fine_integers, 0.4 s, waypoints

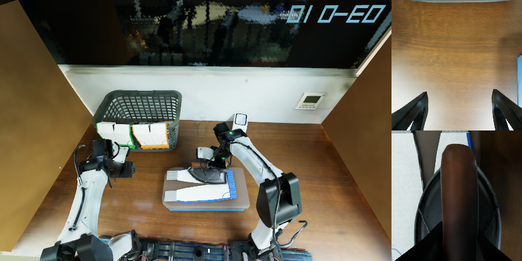R 315 -66 160, 1 42 -91, 100 -1 0, 29. L 281 307 184, 42 0 -91, -1 -100 0, 67. Camera -63 -19 862, 65 2 -76, 1 -100 -2
31471,-6610,16039,-19931,-19743,-4399,2877,28089,30719,18360,-30652,132,-6781,6676

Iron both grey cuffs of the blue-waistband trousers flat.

30776,-5771,16791,-19380,-19215,-4755,0,28074,30706,18353,-30654,128,-6781,6690
